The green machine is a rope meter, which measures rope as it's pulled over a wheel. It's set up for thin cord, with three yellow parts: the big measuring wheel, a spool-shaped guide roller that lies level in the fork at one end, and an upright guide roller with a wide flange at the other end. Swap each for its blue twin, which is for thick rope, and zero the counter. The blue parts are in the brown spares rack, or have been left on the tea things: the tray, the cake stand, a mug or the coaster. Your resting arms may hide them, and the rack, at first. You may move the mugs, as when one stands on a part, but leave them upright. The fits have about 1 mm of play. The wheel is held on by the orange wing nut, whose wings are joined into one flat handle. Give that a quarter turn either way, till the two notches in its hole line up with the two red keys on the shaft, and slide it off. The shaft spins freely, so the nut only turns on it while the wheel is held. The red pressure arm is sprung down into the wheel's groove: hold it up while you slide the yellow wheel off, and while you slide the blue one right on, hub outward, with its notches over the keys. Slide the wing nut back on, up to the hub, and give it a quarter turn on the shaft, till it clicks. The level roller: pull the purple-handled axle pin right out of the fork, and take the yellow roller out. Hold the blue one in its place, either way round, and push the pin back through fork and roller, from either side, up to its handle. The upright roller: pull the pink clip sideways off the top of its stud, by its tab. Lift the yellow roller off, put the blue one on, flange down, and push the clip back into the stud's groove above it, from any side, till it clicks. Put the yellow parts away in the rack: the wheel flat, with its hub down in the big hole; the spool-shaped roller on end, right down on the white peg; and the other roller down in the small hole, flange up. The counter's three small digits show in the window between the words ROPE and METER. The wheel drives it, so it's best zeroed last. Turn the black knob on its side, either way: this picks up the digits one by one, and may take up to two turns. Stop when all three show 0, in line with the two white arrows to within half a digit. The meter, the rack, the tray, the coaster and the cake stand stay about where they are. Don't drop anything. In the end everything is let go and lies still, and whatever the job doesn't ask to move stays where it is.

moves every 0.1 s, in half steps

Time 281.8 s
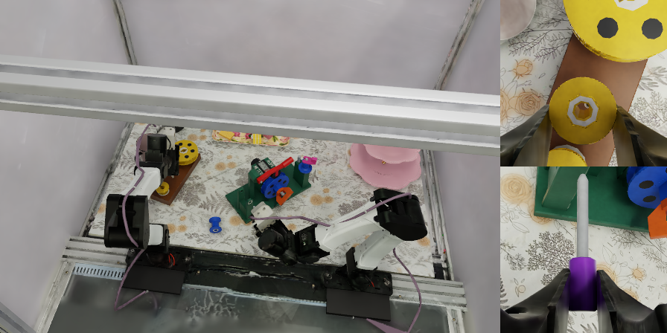C552 R508793425461536585578465551018 L428796484503564577600502494039

L504524502
L503522500
L504522499
L504524499
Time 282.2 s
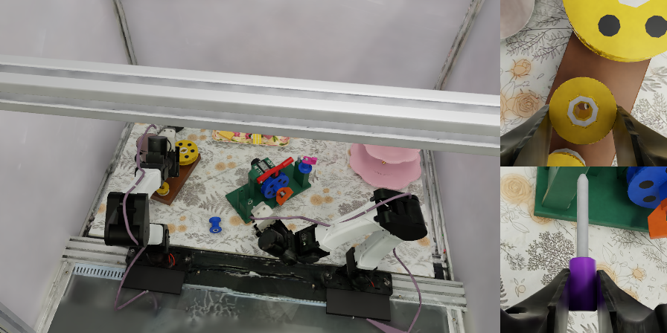C552 R508793425461536585578465551018 L428797484503563578600502495039

L504524499
L504530495494500499490
L503534490492500499490
L504536488489500498490
